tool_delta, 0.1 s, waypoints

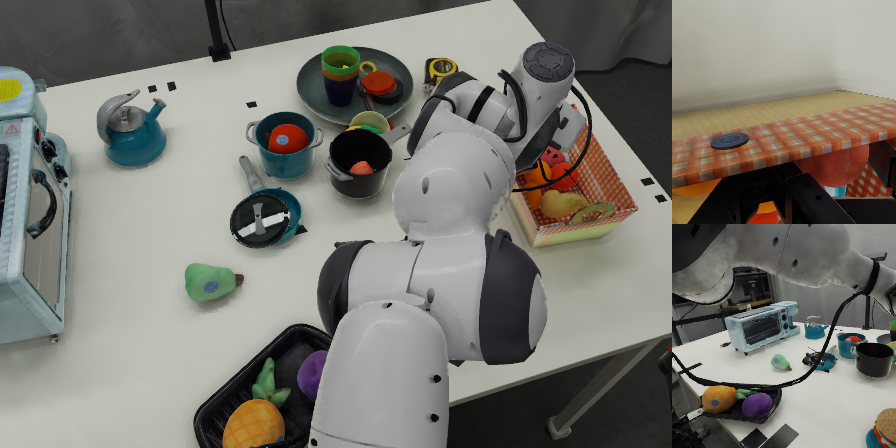R 338 864 769, 14 93 34, -20 -31 93, 58. Camera 926, 0 82 57, 100 0 0

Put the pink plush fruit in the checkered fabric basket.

R490516446500500499501
